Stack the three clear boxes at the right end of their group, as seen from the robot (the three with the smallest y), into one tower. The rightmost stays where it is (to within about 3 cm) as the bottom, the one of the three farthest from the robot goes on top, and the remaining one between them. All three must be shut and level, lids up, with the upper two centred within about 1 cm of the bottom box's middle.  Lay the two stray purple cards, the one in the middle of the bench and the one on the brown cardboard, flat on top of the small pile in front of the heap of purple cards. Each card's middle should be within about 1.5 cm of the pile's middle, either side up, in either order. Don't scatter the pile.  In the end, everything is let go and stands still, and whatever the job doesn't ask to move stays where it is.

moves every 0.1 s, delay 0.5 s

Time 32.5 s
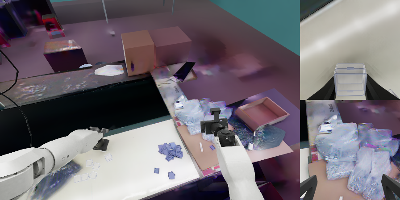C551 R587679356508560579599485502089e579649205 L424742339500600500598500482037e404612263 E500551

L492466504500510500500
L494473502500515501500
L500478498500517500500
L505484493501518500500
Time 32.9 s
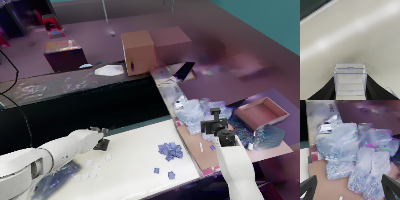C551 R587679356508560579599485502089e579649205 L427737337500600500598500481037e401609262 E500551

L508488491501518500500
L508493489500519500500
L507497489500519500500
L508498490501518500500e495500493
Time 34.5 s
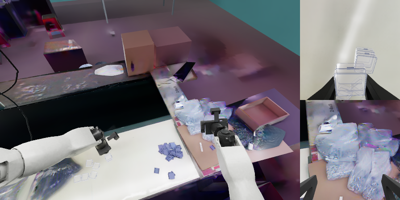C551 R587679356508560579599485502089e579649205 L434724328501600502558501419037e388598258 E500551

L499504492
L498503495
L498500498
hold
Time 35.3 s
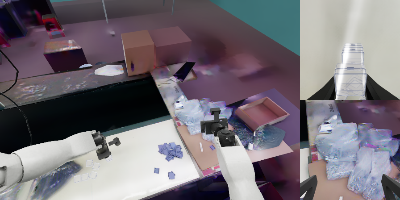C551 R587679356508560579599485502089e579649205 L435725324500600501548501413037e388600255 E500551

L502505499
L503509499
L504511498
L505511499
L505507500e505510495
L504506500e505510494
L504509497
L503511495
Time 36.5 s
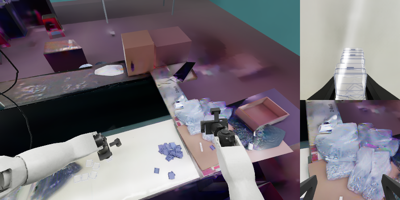C551 R587679356508560579599485502089e579649205 L436729324500600502548501412037e389603254 E500551

L502501500
L502501500
L502501500
L502501500
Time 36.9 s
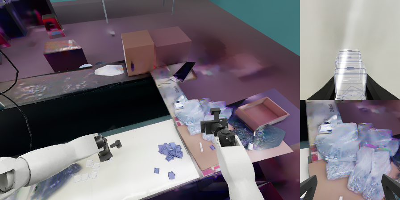C551 R587679356508560579599485502089e579649205 L436731322500600501548500412037e391605254 E500551

hold
hold
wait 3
L502499500
L505498500
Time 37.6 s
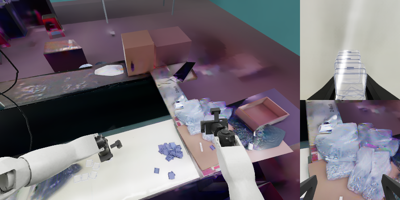C551 R587679356508560579599485502089e579649205 L437731322500600501548501412037e391605254 E500551

L507497501
L506498501
L505499501
L502499501
L501498501
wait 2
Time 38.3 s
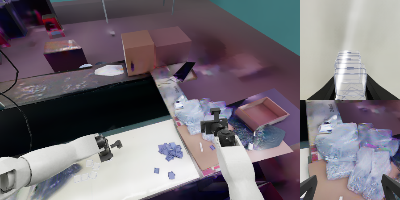C551 R587679356508560579599485502089e579649205 L437731322500600501548501412037e391605254 E500551

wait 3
L497500500
L494499501
L492499502
L493499502
L495499502
L497499502
L497499502
L498499501
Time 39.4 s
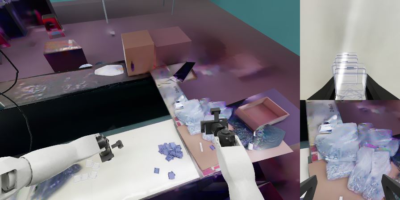C551 R587679356508560579599485502089e579649205 L438731322500600500548500412037e391605254 E500551

hold
hold
hold
hold
L500500500500501500532
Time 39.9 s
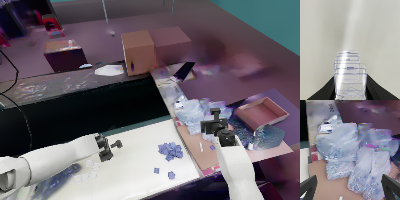C551 R587679356508560579599485502089e579649205 L437730322500600500548500412037e391605254 E500551

L500500500500501500532
L500500500500500500521
hold
hold
hold
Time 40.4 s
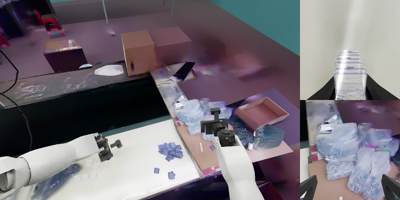C551 R587679356508560579599485502089e579649205 L437730323500600500548500412042e391605254 E500551

hold
L500482500
L500464500
L498453502
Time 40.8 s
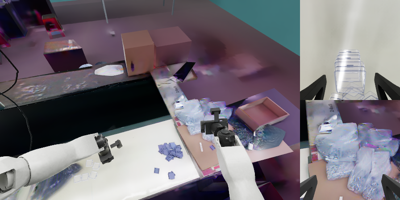C551 R587679356508560579599485502089e579649205 L437730322500600500548500412067e390604254 E500551

L495452506
L497471504
L499489502
hold
L503501498
L503501499
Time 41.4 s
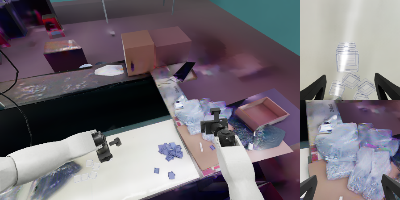C551 R587679356508560579599485502089e579649205 L436716322500600501548501412067e385598253 E500551

L503501499
L503501499
hold
hold
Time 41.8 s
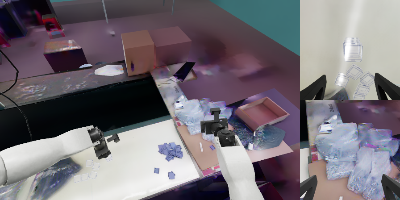C551 R587679356508560579599485502089e579649205 L436712323500600502548501412067e382595252 E500551

hold
hold
R498500501e501500501
R492498505501497499500e503500504
R485496511502494498500e506499507
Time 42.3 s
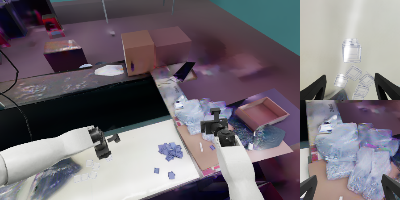C551 R587679356508560579599485501089e580649205 L436713323500600501548501412067e382595252 E500551

R475493517503490497500e510499513
R470490522505487496500e514498517
R466489523505484495500e517497520
R462491523505482494500e520496523
R458493521505480493500e522494525
R457496519505478491500e524493527
R459500515504476489500e526491529
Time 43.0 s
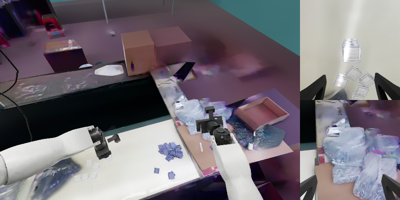C551 R579678360501558581598483511089e582649208 L436713323500600501548501412067e382595252 E500551

R462505510503475488500e529489530
R467511505503475487500e531486530
R474517500502474485500e531484530
R484525494500474483500e532482529
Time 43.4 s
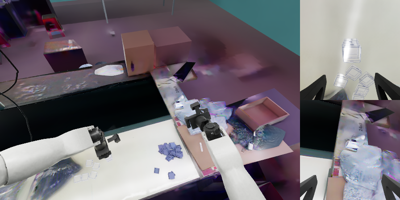C551 R560676368483553583590474535089e589647216 L436713323500600501548501412067e382595252 E500551

R496530491498474482500e533480529
R508534488497475481500e533478528
R522537486496476480500e533477526
R535538483495477479500e533475524
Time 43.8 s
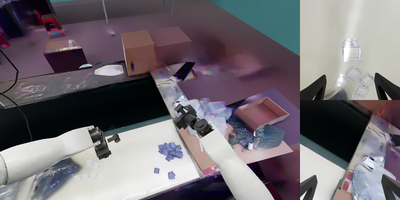C551 R541680369461555574566460564089e599643226 L436713323500600501548501412067e382595252 E500551

R548539482493479478500e532474521
R559537482492480478500e531474519
R568533483492482479500e529474517
R574528484492484479500e528474514
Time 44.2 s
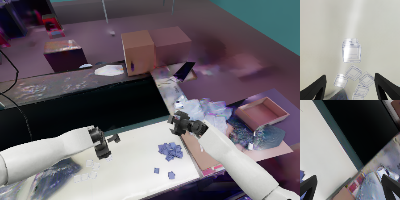C551 R536694361451568554526452584089e611636236 L436713323500600501548501412067e382595252 E500551

R578523484491487479500e527475512
R578517485491489481500e524476510
R574511487492490483500e522478508
R570507488493491484500e519480506
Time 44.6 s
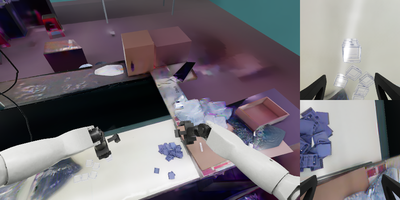C551 R555713349462588528480463591089e623626244 L436713323500600501548501412067e382595252 E500551

R562504489494493486500e516483504
R551501491495495489500e513486503
R537499494496497493500e509489502
R523498498498498496500e505493502
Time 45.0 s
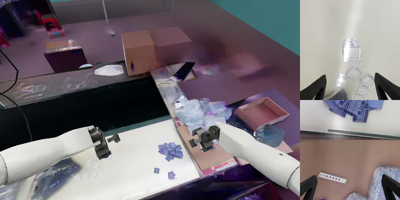C551 R579722341480597511458481589089e631619248 L436713323500600501548501412067e382595252 E500551

R510498501e502497502
R503499501
hold
hold
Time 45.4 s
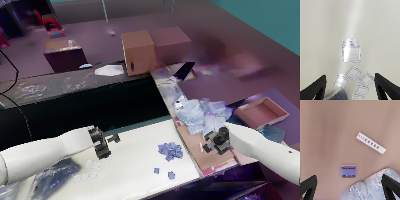C551 R601725336497600501448497585089e637613250 L436713323500600501548501412067e382595252 E500551

hold
hold
hold
hold
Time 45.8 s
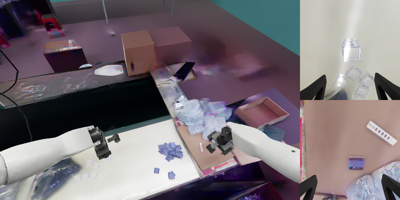C551 R605724336499600500447499585089e638612250 L436713323500600501548501412067e382595252 E500551

hold
R501511503500502500495
R501519506500504500495
R500521507500504500492
R492518505500502501492
R491515504500501501492
R495513502500500501492
R499510502500500500492
R500508502500501500492
R498507503501501500492
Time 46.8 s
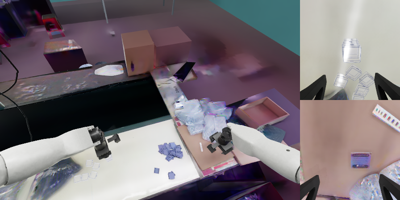C551 R608731338501600500451500587078e634614252 L436713323500600501548501412067e382595252 E500551

R496505504501500501492
R497504503500500501494
R498503503
R498503503
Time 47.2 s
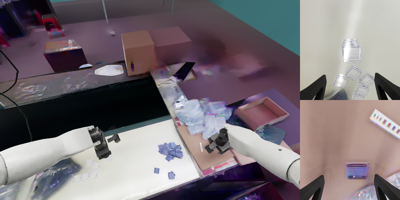C551 R608735338501600499452501588066e630616253 L436713323500600501548501412067e382595252 E500551

R497502502
R497502502
R497502502
R496501502
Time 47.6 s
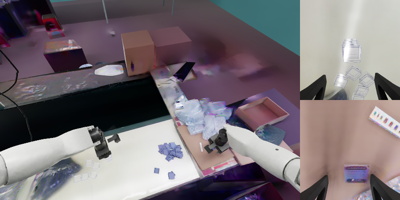C551 R608736339501600499452501588058e628617254 L436713323500600501548501412067e382595252 E500551

R496500502
R496500502
R496500502
R497501502
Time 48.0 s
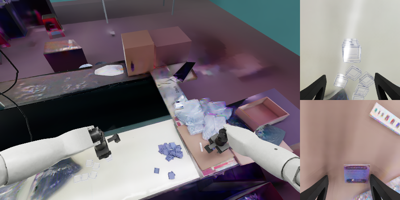C551 R608737339501600499452501588058e628617255 L436713323500600501548501412067e382595252 E500551

R497500502
R496500501
R497500502
hold
hold
R498500501
R498500501
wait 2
R499501501
R499501501501500500495
R498501500501500500495
R499501500501500500492
R500501501501500500492
R500501500500500500492
R500501500500500500492
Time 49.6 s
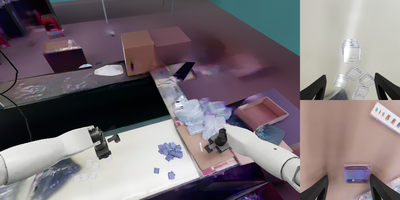C551 R608737339501600499452501588057e627617255 L436713323500600501548501412067e382595252 E500551

R498501500500500501492
R498501500501500501492
R498501500501500500492
R500501500501500500492
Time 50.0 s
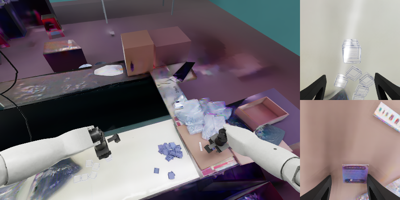C551 R608737339501600499452501588047e627617255 L436713323500600501548501412067e382595252 E500551

R501500499499500500492
R501500498499500500494
R501500498499500500495
R500500498
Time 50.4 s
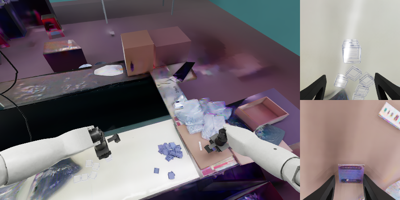C551 R608737339501600500452501588037e627617255 L436713323500600501548501412067e382595252 E500551

R501500499
R501483498499500500506
R501465498
R504472499
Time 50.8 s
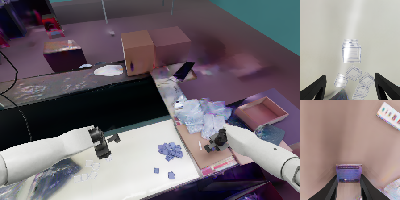C551 R608737340500600501452500588031e627617255 L436713323500600501548501412067e382595252 E500551

R516487502
R518498499500501497500
R509499498
R508499498
R507500498
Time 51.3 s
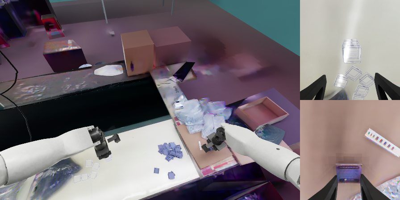C551 R601731339497600500450499587031e630616254 L436713323500600501548501412067e382595252 E500551

R505500498
R503500499
R502499500
hold
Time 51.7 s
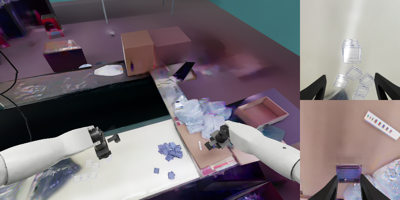C551 R606728341499600501451499587031e633614253 L436713323500600501548501412067e382595252 E500551

hold
R488497493500494500500
R475494487500488500500
R473494486500488500500
R472493487500488501500
R471492486500487500500
R475493486499488500500
R473495486500487501500
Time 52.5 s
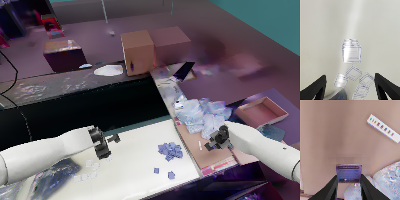C551 R604728339500600501447500585031e634614253 L436713323500600501548501412067e382595252 E500551

R469495486500486501500
R472496487500488500500
R471497488500488500500
R468498488500486501500
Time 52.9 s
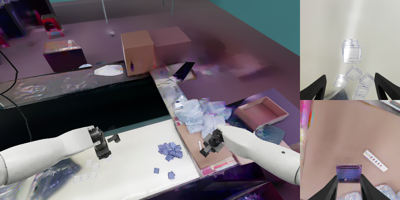C551 R592726333500600500433500574031e635613252 L436713323500600501548501412067e382595252 E500551

R470499489500487501500
R464500488500487502500
R463500487500486501500
R468500489500488501500
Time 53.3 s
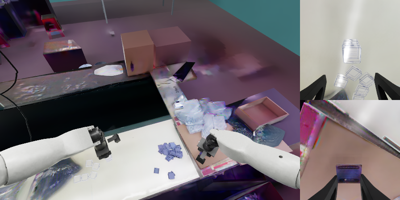C551 R583725326501600500421501561031e636613251 L436713323500600501548501412067e382595252 E500551

R466500488500487501500
R465500487501486501500
R467500488500488501500
R465500487500487502500
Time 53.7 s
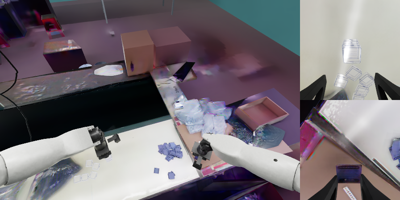C551 R573725321501600499411501546031e634614252 L436713323500600501548501412067e382595252 E500551

R464500488500485501500
R468499489500487501500
R467499490500489501500
R471499491500489501500
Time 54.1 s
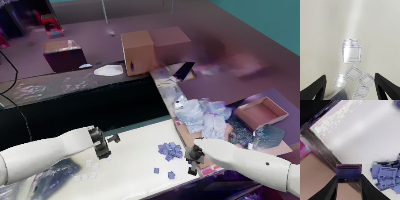C551 R560726314501600500404501528031e630616254 L436713323500600501548501412067e382595252 E500551

R474500491500490501500
R477499492500492501500
R486498497500496501500
R488498499500496501500
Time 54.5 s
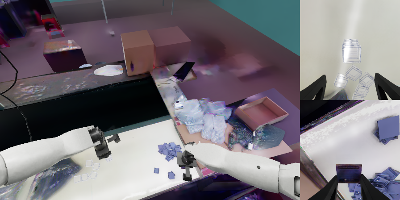C551 R549727309501600500401501511031e626618256 L436713323500600501548501412067e382595252 E500551

R489499498500496501500
R488499497500496501500
R487500496500496501500
R488499497500496501500
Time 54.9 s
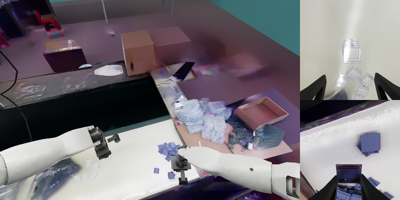C551 R542727306501600499400501501031e623619257 L436713323500600501548501412067e382595252 E500551

R488499498500496501500e494506497
R488498498500496501500e494506497
R490499498
R494501495
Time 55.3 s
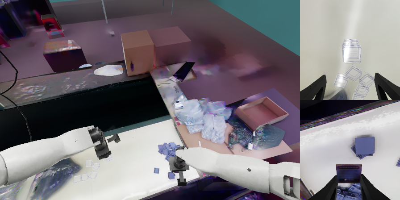C551 R540728304501600500400501496031e621620257 L436713323500600501548501412067e382595252 E500551

R497501496
R497501498
R497500498
R498500499
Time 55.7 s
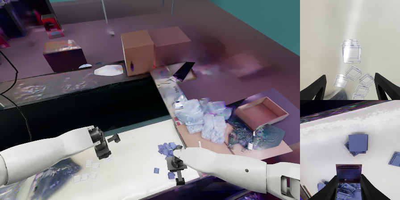C551 R536726305500600501400500491031e620621257 L436713323500600501548501412067e382595252 E500551

hold
hold
hold
R497507493500499500500
